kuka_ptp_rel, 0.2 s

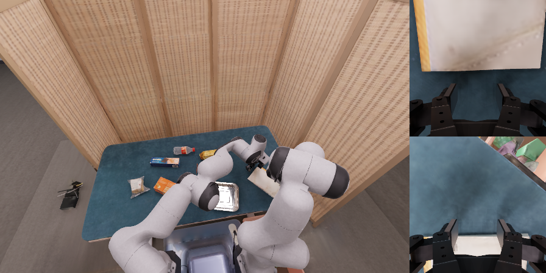R joints -23 15 -14 -149 13 163 44, 329 -524 34, -1 1 -100, -66 75 1, 45. L joints -41 71 -18 -46 19 118 38, 520 -362 32, 3 -3 -100, -66 75 -4, 45. Camera -121 -10 1131, 66 -3 -75, -8 -100 -3

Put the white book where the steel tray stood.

R: PTP_REL {A1 -0.31, A2 0.47, A3 0.26, A4 0.37, A5 0.20, A6 0.11, A7 -0.31}
R: GRIP(45.2)
L: PTP_REL {A1 0.03, A2 0.12, A3 -0.05, A4 0.01, A5 -0.35, A6 -0.14, A7 -0.29}
L: GRIP(44.6)
